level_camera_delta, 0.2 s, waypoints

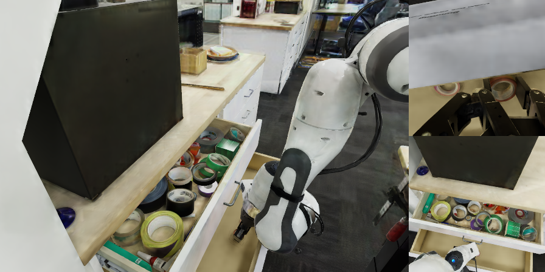R 123 739 472, -19 98 10, -58 -3 -82, 35. Camera 467, 0 57 82, 100 0 0

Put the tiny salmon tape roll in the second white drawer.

R497506500499500500465
